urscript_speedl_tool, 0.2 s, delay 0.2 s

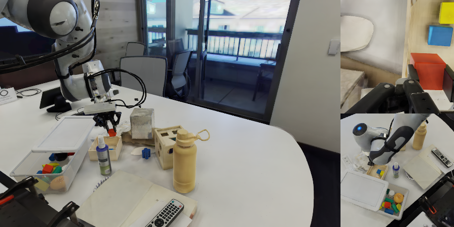R -293 519 884, 12 99 2, -99 12 -6, 30. Camera 648, 0 44 90, 100 1 0

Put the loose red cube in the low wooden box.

speedl(in_tool([0.001, -0.004, 0.000, 0.01, 0.01, -0.01]), a=5)
rq_move(255)
